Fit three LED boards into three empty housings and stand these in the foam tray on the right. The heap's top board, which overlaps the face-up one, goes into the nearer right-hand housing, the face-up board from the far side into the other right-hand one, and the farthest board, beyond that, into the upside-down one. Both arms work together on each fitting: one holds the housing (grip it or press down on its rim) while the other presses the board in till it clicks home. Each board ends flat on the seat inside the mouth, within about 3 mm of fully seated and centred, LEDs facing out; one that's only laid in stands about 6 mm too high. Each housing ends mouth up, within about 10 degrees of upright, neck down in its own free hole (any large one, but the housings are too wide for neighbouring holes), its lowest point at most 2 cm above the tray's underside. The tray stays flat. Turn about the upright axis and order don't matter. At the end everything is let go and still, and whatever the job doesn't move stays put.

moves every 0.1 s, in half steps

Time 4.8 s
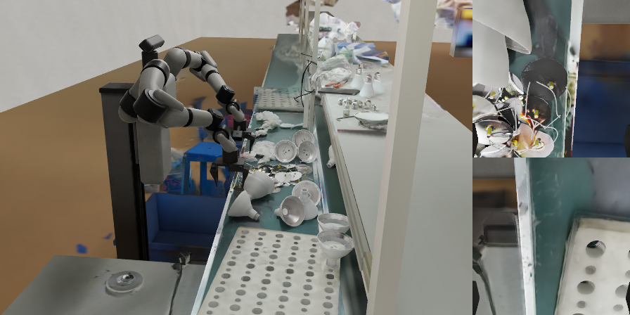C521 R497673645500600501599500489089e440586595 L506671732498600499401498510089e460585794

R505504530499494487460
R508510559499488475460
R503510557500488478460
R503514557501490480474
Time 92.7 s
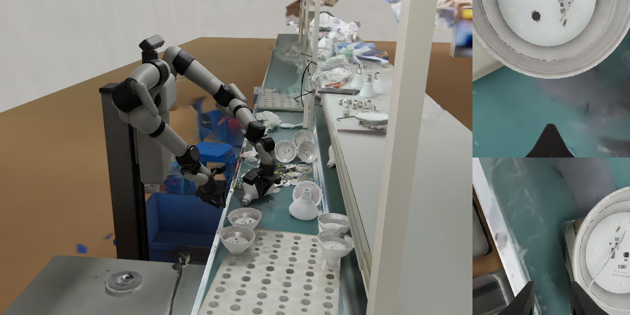C521 R490688635539587529587475458022e424578595 L526684644485599501425488565000e492607720

L543496539520520473500
L541500540520520473500
L541500540520520473500
L541500540519520471500
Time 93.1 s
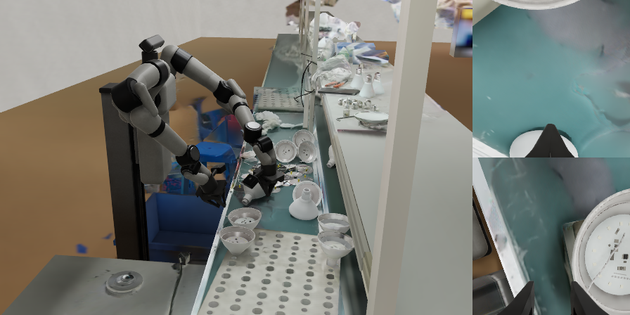C521 R491688635539587530587475458022e424578595 L533685652506599515434492574000e492603720

L541498540519520471500
L540498538518520474540
L540498536518522474540
L538500537519522471540
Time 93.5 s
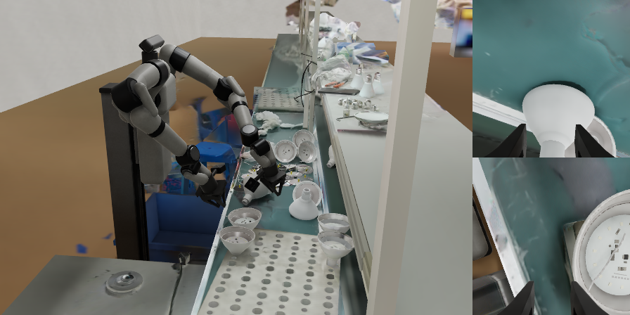C521 R490688636539587530587475458022e424578595 L541686659527593525444494583036e492600721

L538500537519520471527
L537500535518520474514
L540500536518520474505
L541502540519520471500
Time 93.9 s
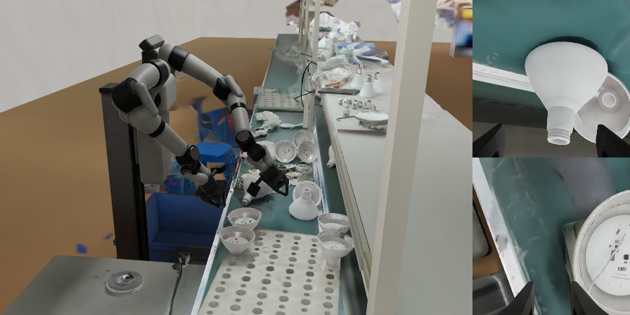C521 R490688636539587530587475458022e424578595 L548687666549582531457492590055e492599721

L540502538519520471500
L540502536516516475500
L534500528513514478500
L526498522510512481500
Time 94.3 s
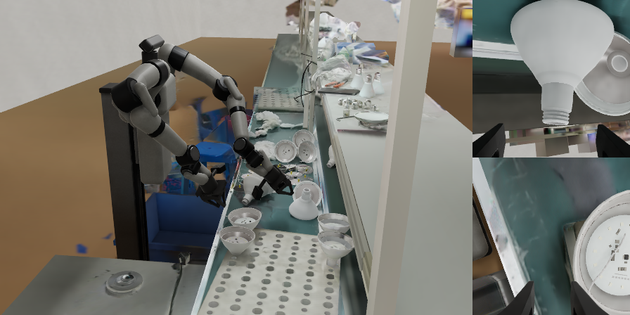C521 R490688636539587530587475458022e424578595 L555689673565569532467487594055e491599722

L513498512505506490500
L513498510503504492500
L515498511505504490500
L514500514506504489500
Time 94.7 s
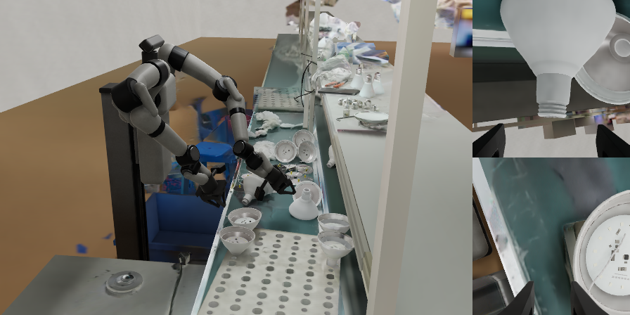C521 R490688636539587530587475458022e424578595 L557688675571563532470485594055e491600722

L512498508503504492500
L507502506502504495500
L510502509504504494500
L509502512503504492500
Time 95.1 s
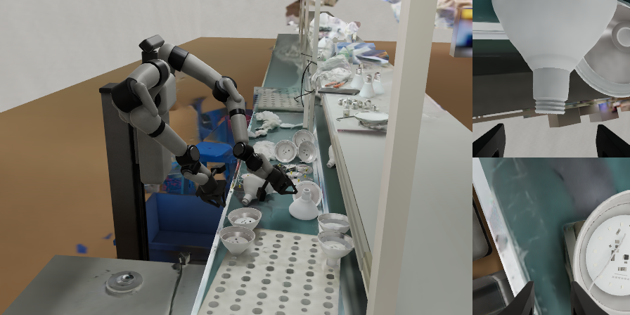C521 R490688636539587530587475458022e424578595 L559689676574559531473484595055e491600722

L507502508503504492500
L504502505
hold
hold
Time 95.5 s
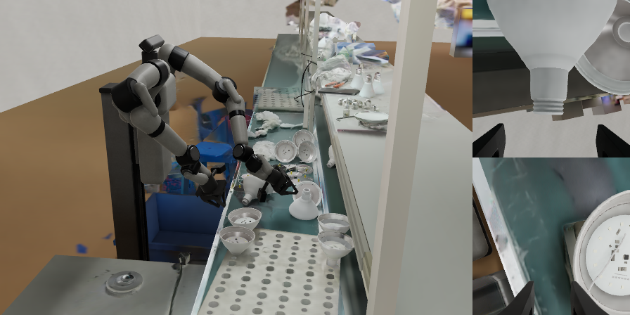C521 R490688636539587530587475458022e424578595 L560689677576557531474483595055e491601722

hold
hold
hold
R521484511502488493500 L524514508501500504500
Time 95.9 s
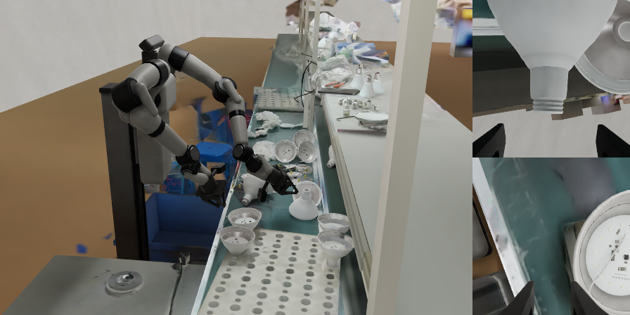C521 R491687636539587531588475459022e424578595 L561689677576557531474483595055e491602721

R542468525501476487500 L548528514502498506500
R553462527502472484500 L547534516500498506495
R559462526502474482500 L537536512500498506495
R552466525502474484500 L527536504
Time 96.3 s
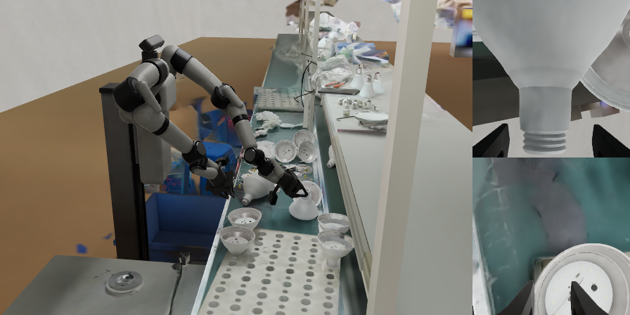C521 R500680642542582540591465475022e426578595 L571695681575558533473481594050e489607718

R551466527503474486500 L526532505
R550468524501474485500 L511522502499502503460
R551470526501474485500 L499510498499500503460
R548472524501476487500 L496504495499500503465
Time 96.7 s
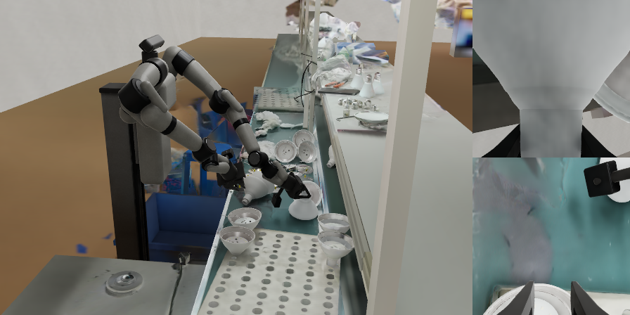C521 R509674647542576549590456491022e430579595 L574697682575558532473481595031e488610716

R548472524503478486500 L495504498501500502470
R544472526503478486500 L491478487501500502470
R544474524501478487500 L487450477501500502470
R541478523502478489508 L488434481496500501490
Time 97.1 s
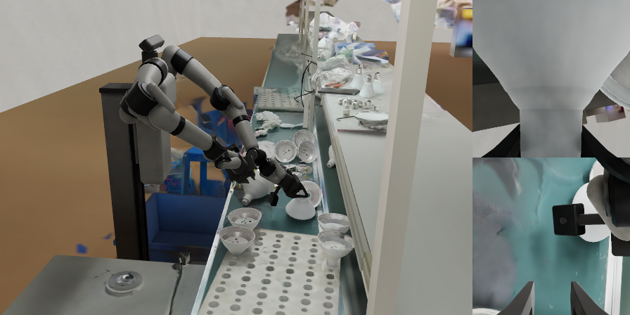C521 R518669652541571557585448504023e435581595 L571693676574560530476482595031e489607717

R543478522502478489508 L497428499496496500490
R540480521502480489500 L502452521485490506490
R538480522502480489500 L502470523472490511490
R534484521500480489500 L499480520464492512490
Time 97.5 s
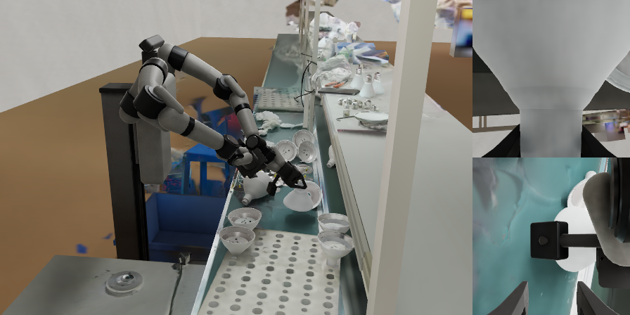C521 R526664656538567564579440516029e441584596 L569686677569568523474494596031e492598725

R534484521500482489500 L499482524464490512490
R534484521503482490500 L497482525465490514490
R534486521503482490500 L497480525465492514490
R531488520501484491500 L496482523465492514490
